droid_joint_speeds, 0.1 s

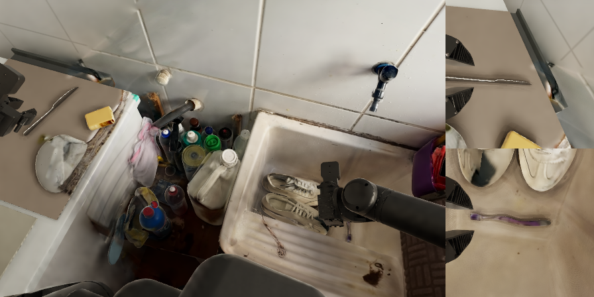R joints 87 -146 -53 -96 -144 29 -70, 425 -258 -146, 18 -45 -88, 19 -86 48, 26. L joints 72 64 91 -124 38 69 -26, 348 661 138, 58 34 -74, -15 -85 -50, 28. Camera 106 32 751, 43 15 -89, 32 -95 0

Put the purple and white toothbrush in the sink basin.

[-0.61, 0.04, 0.15, -0.63, -0.33, -0.09, -0.04, 0.72, 0.00, 0.00, 0.00, 0.00, 0.00, 0.00, 0.00, 0.70]
